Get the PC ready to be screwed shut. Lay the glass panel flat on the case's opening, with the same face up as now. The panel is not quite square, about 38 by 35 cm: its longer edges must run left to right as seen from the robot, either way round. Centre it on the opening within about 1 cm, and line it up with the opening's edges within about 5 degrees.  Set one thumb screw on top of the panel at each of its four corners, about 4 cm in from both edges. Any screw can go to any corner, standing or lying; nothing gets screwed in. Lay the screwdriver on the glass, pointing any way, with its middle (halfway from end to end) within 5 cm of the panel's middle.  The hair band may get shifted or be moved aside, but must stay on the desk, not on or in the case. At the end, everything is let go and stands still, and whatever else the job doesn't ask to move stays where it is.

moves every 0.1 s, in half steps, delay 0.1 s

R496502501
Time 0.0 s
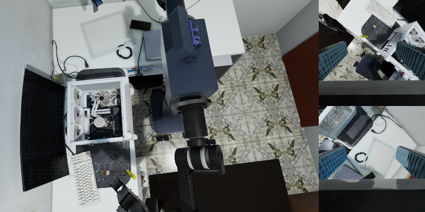C578 R408684417469595495429481567086 L464685202470595498431479569085

R483512505500498500500
R466524510502494500500
R450538515502492500500
R439552523502490500500
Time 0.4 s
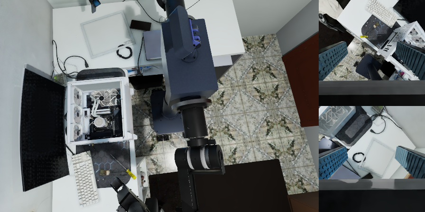C578 R401689418469595495425479563086 L464685202470595498431479569085

R430566533506488499500
R424580546508486500500
R419594558510484500500
R421610568515482499500
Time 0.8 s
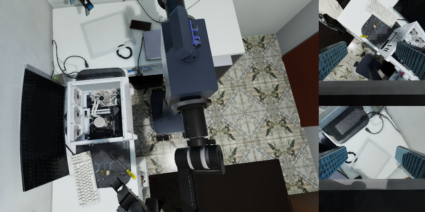C578 R385705428470595498417475551086 L464685202470595498431479569085

R427624580519480498500
R437634594521480496500
R449642606524478494500
R461646615526474493500
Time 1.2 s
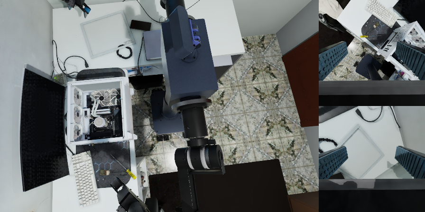C578 R370733447472596508409470529086 L464685202470595498431479569085

R477648620529472489500
R492646625529474487500
R504640625529472487500
R519630624529470485500
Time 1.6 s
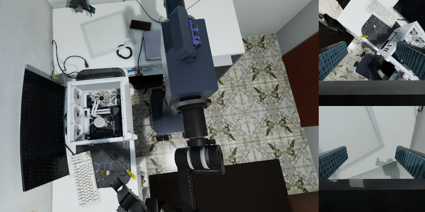C578 R367764473476594523403475500086 L464685202470595498431479569085

R528618620528472483500
R533606612526474483500
R536590599523474484500
R536572585519478485500
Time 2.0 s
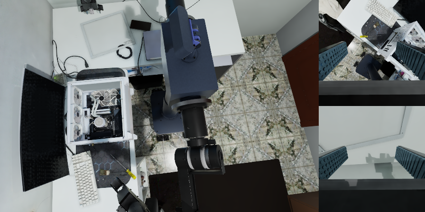C578 R373786496481591537404490474086 L464685202470595498431479569085

R531556569517482487500
R523540551512488492500
R515522529505494495500
R506508511
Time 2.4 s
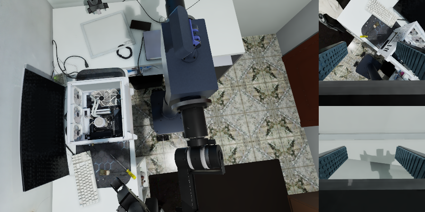C578 R378795507483589543407501463086 L464685202470595498431479569085

R501502504
hold
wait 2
R501530516
R508592551
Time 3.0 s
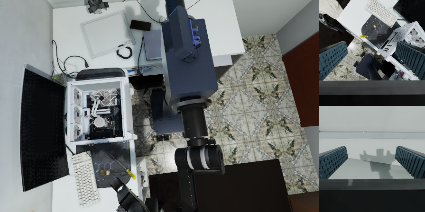C578 R378798510483588544407500464086 L464685202470595498431479569085

R524632576
R528606567
R517546528
R504510503
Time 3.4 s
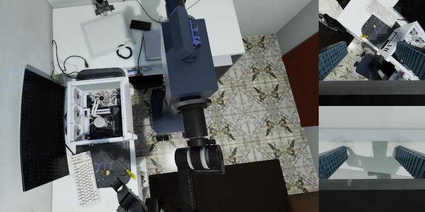C578 R383818522484588544407501464086 L464685202470595498431479569085

hold
hold
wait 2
R500504498
R501508494
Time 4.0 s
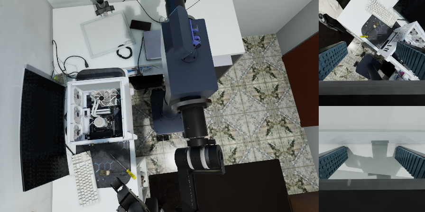C578 R382818522484588544407501464086 L464685202470595498431479569085

R504506491
R506502491
R507500487
R508500481
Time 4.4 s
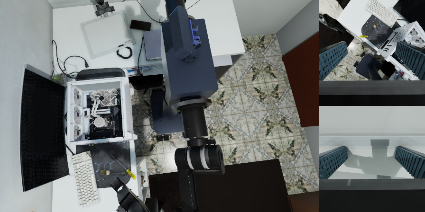C578 R383818520483588544407500464086 L464685202470595498431479569085

R510500478500502500500
R513500476
R515502476500504500500
R509502487
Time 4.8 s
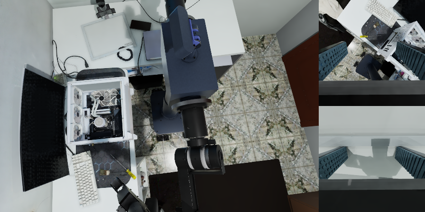C578 R385818515484588544406500466086 L464685202470595498431479569085

R507500485500504500500
R510500478
R513502474500504500500
R513500476
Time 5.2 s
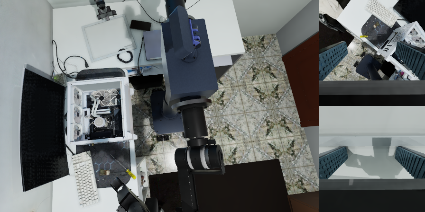C578 R387818511485588545405500468086 L464685202470595498431479569085

R508500481
R508500481500504500500
R511500476
R511502474500504500500
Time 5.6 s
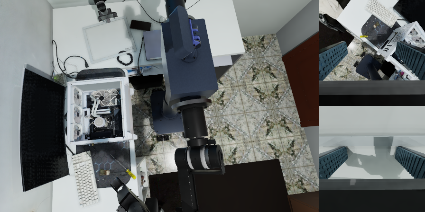C578 R390818506486588546405501470086 L464685202470595498431479569085

R511500474
R508500481
R506502481500504500500
R509500475
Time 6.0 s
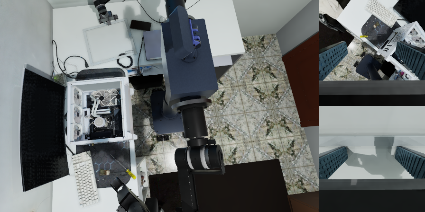C578 R391818502487588546404501473086 L464685202470595498431479569085

R510500471500504500500
R509502473
R508500481
R506500481498502500500
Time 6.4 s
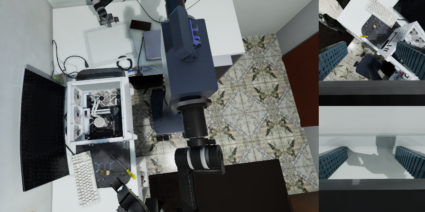C578 R393818497488588546403501474086 L464685202470595498431479569085

R509500475498504500500
R510500471
R507502473500502500500
R506502481
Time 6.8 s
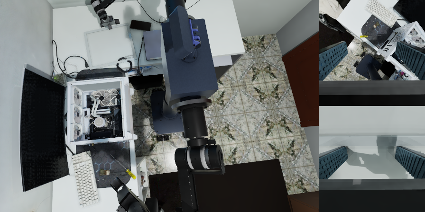C578 R395818492489588546403501476086 L464685202470595498431479569085

R506500481500502500500
R507500475
R507500475500504500500
R506500479
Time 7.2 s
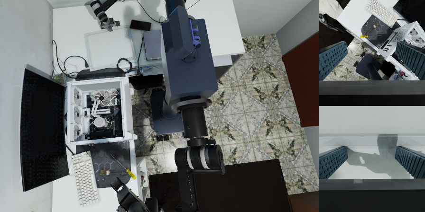C578 R397818488491588547402501478086 L464685202470595498431479569085

R506502481
R503502484
R501496496
R499490506
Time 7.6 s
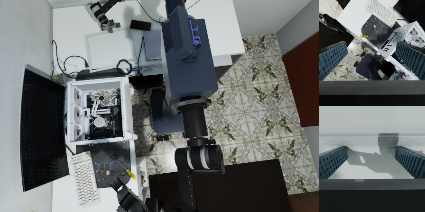C578 R398818485491588547402501479086 L464685202470595498431479569085

R499482506500502502469
R499474504500502500469
R499472504500500500477
R498472502
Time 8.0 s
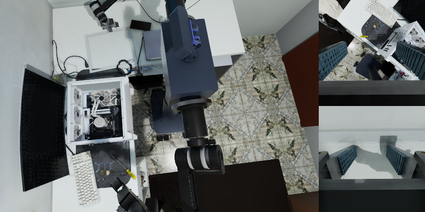C578 R397814485490588546402500479048 L464685202470595498431479569085

R499482504500500500507
R500494502
hold
hold
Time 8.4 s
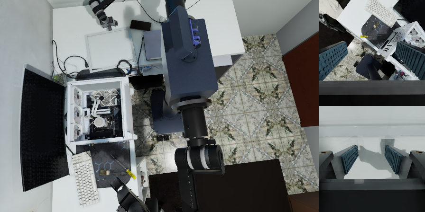C578 R397812486490588546402500479053 L464685202470595498431479569085

hold
R504504440488498498500
R516506303465494489500
R536494212450490482500
R538482265458490484500
R517488403483496493500
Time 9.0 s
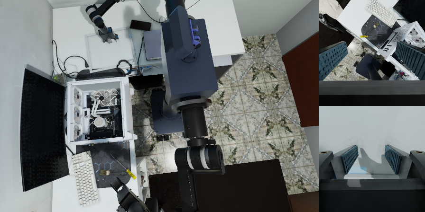C578 R404811438499598518404504473053 L464685202470595498431479569085

R501496486
hold
hold
hold
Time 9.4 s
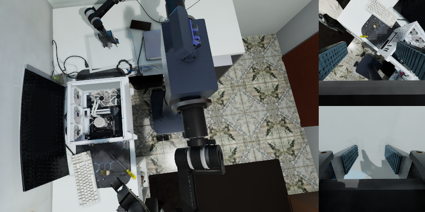C578 R404810437499598517404504473053 L464685202470595498431479569085

R507498434488494498500
R528488294465484493500
R555468199449478490500
R558462257457482490500
R528480399483492495500
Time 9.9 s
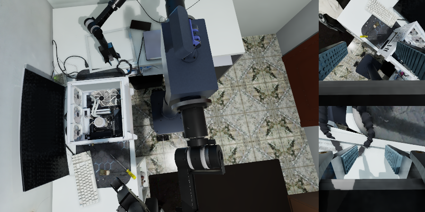C578 R414805388505599488408500461053 L464685202470595498431479569085

R503496484
hold
hold
hold
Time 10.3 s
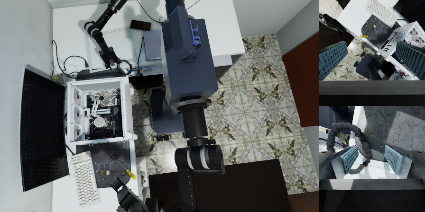C578 R414804386506599487408500460053 L464685202470595498431479569085

R508522500
R522564502
R526572501
R516536501
R504508501
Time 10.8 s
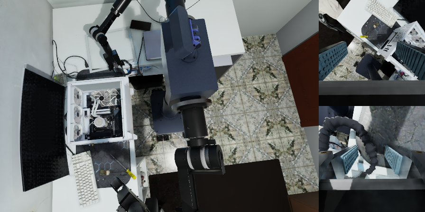C578 R418815387506599488408500460053 L464685202470595498431479569085

hold
hold
hold
R500500500500500500460
R500500500500500500460
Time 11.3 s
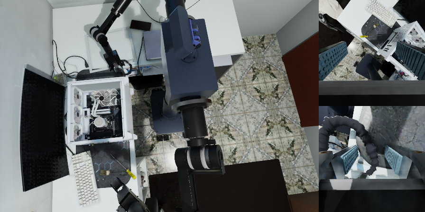C578 R418815387506599487408500460042 L464685202470595498431479569085

R500500500500500500464
R500500498500500500484
R502500500
hold
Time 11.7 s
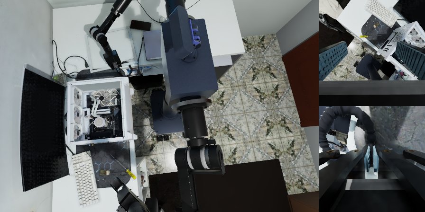C578 R417815387505599488408500460005 L464685202470595498431479569085

hold
R499494475
R497480424500500500506
R498468385
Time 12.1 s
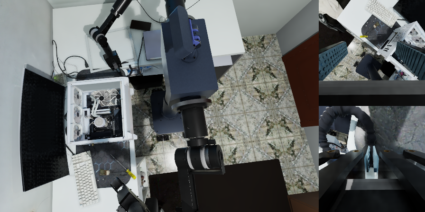C578 R417814381506599488408501461005 L464685202470595498431479569085

R503472403
R502488458
R500498492
R500500502
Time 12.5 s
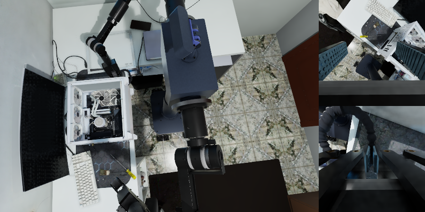C578 R418810368506599487408500460005 L464685202470595498431479569085

hold
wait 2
R492502498
R474506497500502500500
R454512493500504500500
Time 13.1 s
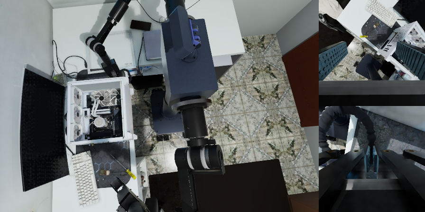C578 R415811368506599488408500461005 L464685202470595498431479569085

R441516488500506500500
R435516487500508500500
R438512486500506500500
R445510487498506500500
